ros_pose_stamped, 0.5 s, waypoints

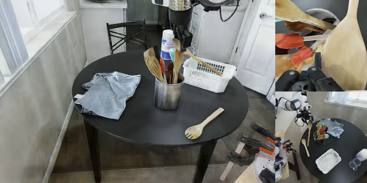R 519 104 360, 17 -36 -92, -89 35 -30, 59. Camera 70 654 607, 65 -51 -56, -60 -80 2
pose: {position: {x: 0.5190, y: 0.1039, z: 0.3598}, orientation: {x: 0.535, y: -0.820, z: 0.201, w: 0.030}}
gripper: {position: 0.0586}

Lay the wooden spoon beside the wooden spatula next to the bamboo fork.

pose: {position: {x: 0.4868, y: 0.1156, z: 0.1576}, orientation: {x: 0.696, y: -0.632, z: 0.268, w: 0.211}}
gripper: {position: 0.0193}
